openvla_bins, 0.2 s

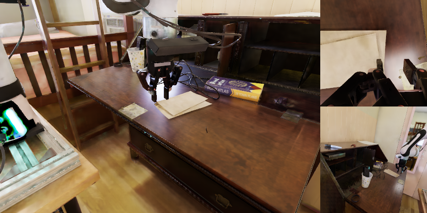R 0 -30 544, 0 88 47, -89 22 -41, 33. Camera 284, -2 -88 -48

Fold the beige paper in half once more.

128 128 128 128 128 128 103
